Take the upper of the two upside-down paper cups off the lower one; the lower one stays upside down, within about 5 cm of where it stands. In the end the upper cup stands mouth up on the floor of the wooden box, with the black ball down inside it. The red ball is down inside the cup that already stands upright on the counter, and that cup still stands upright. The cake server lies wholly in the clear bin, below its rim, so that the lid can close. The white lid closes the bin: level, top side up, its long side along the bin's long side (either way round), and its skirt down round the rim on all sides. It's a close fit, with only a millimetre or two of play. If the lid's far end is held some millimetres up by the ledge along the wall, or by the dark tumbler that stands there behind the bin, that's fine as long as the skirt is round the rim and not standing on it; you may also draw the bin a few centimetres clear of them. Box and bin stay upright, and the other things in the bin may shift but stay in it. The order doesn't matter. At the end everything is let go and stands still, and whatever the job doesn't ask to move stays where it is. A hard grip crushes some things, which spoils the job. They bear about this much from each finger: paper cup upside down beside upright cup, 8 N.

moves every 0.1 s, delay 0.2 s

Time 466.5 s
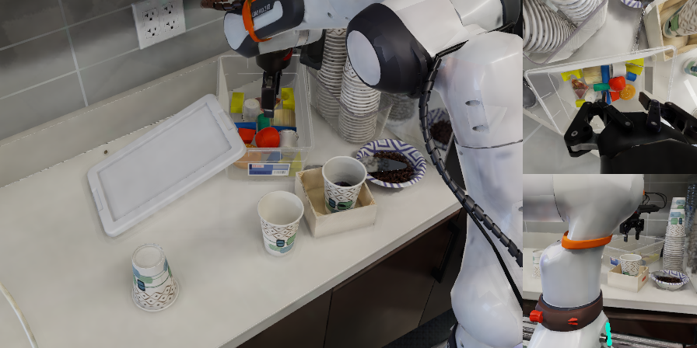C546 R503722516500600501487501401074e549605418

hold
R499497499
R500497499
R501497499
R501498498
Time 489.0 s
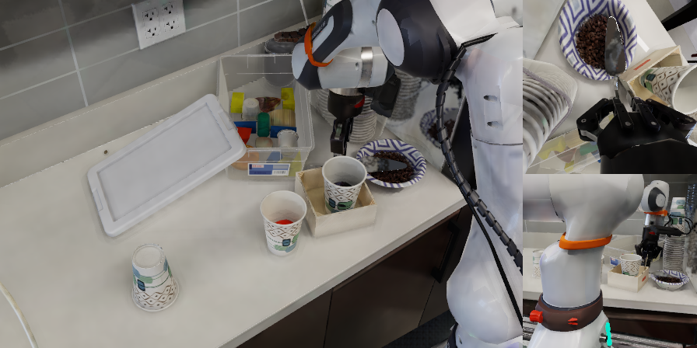C546 R540741495500598483470484406022e558599418

R501518506
R501517506
R501517506
R501518506
R501517506
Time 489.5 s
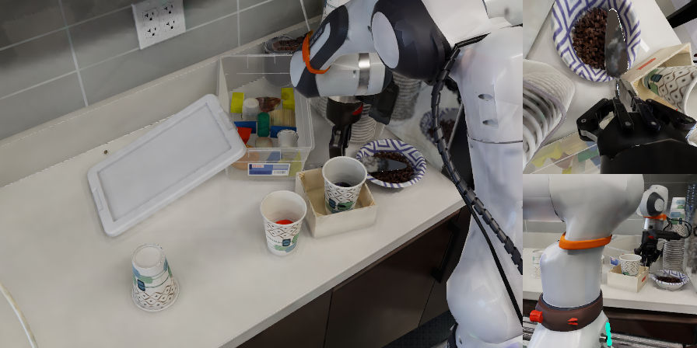C546 R540745495500598483470484406022e557601420

R501514506
R502512506
R502511506
R502510506
R502510506
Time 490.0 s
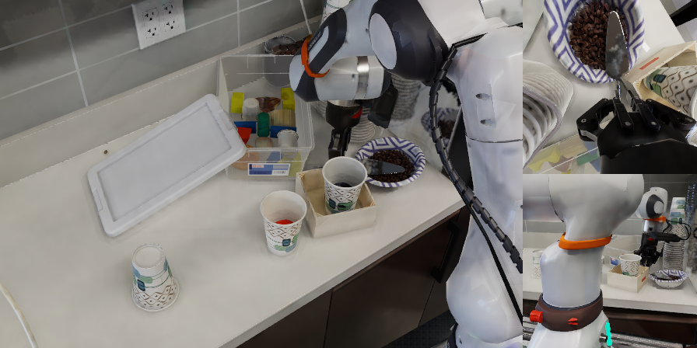C546 R539746495500599483470484406022e556602420

R502510506
R501507505
R499503505
R498500504
R498499502
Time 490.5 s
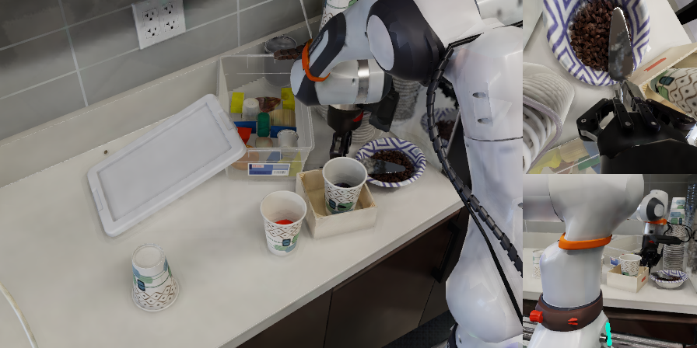C546 R540749495501599484470485406022e556603422

R498499501
hold
hold
hold
hold
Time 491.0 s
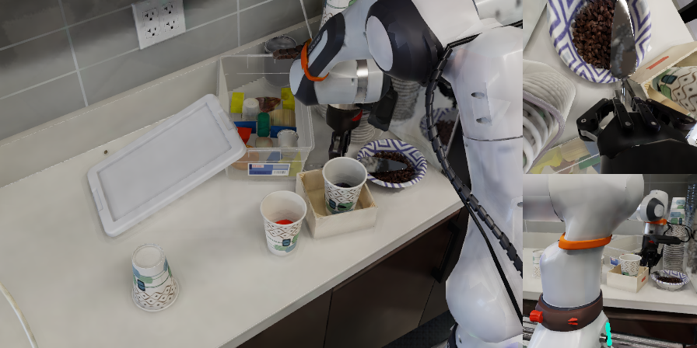C546 R540749496500599484470485406022e556604422

hold
R500499499499500500478
R500499499499500500478
R500499499499500500481
R500499499499500500491
R501499499499500500493
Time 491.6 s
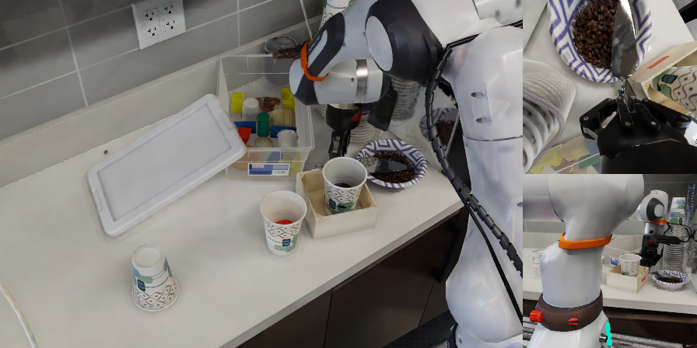C546 R540749496500599484470485406008e556604422

R501499500500500500493
R501499500500500500493
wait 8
R504491499
R508482499
R512469498
R515457497
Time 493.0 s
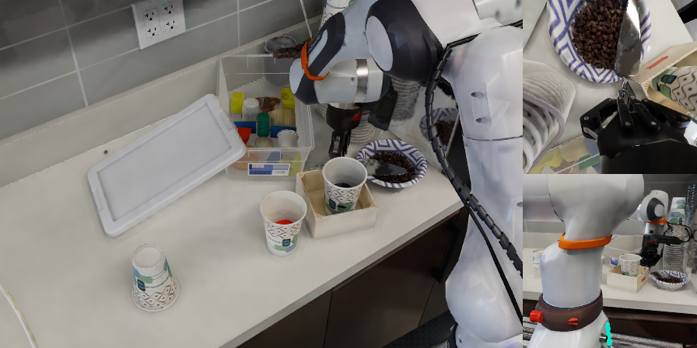C546 R540749496500599483470484406008e556603422

R516444495
R517436492
R517432486501501500493
R518430481502504500493
R520435469504511500493
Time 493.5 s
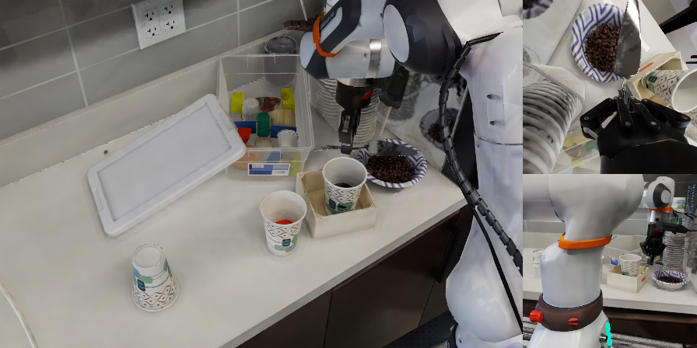C546 R544734498499599483470484406008e561597416

R521439458506517500493
R510450464507522500493
R499459473508525500493
R484472495508525499493
R475483513508524498493
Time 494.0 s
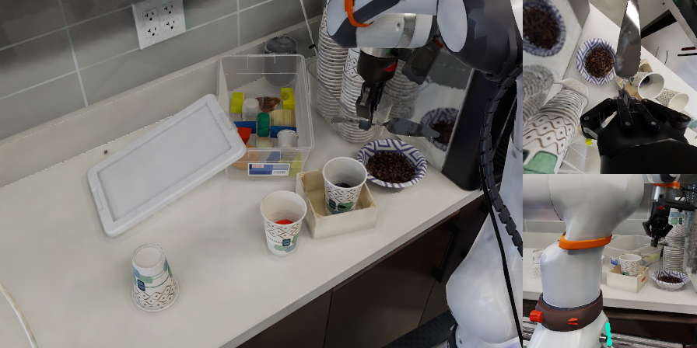C546 R550712492495599488456487411008e571586401

R476492519507520497493
R474498528506518497493
R472501535505518496493
R469503542505518496493
R475505535504514497493
